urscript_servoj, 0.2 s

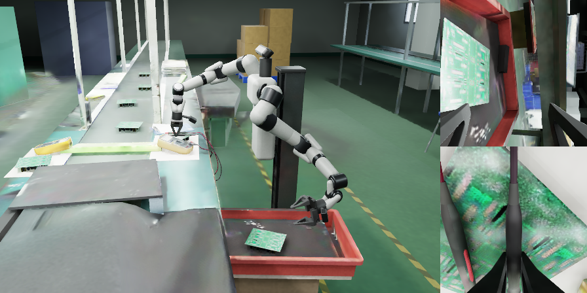R joints -57 55 -59 -92 -52 -57 -52, 438 -215 44, 9 0 -100, -2 100 -1, 12. L joints 56 7 87 -86 50 69 -85, -64 482 -96, 96 18 -21, 23 -12 97, 72. Camera 367 1867 725, -8 -94 -34, -100 8 0
servoj([-0.9997, 0.9530, -1.0353, -1.6035, -0.9109, -0.9978, -0.9097]) # right
rq_move(221) # right
servoj([0.9847, 0.1267, 1.5183, -1.4960, 0.8780, 1.2091, -1.4765]) # left
rq_move(50) # left

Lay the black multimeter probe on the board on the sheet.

servoj([-1.0013, 0.9505, -1.0302, -1.5997, -0.9099, -1.0004, -0.9063]) # right
rq_move(247) # right
rq_move(46) # left
